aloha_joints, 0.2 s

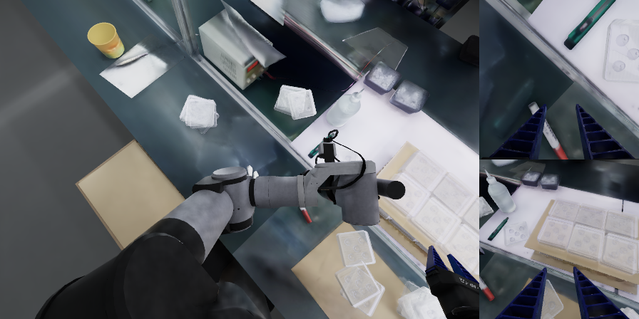R joints -37 -74 41 -140 -29 60 -31, 424 -161 239, 73 29 -61, 37 -93 1, 39. L joints -39 15 -28 -93 10 107 9, 405 137 66, 23 22 -95, 69 -73 0, 43. Camera 139 201 751, 18 21 -96, 74 -67 0
[-0.682, 0.254, -0.483, -1.618, 0.183, 1.875, 0.150, 0.42, -0.647, -1.291, 0.714, -2.439, -0.505, 1.040, -0.533, 0.38]

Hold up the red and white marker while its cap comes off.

[-0.751, 0.333, -0.653, -1.650, 0.359, 1.911, -0.198, 0.42, -0.647, -1.291, 0.714, -2.439, -0.505, 1.040, -0.533, 0.39]
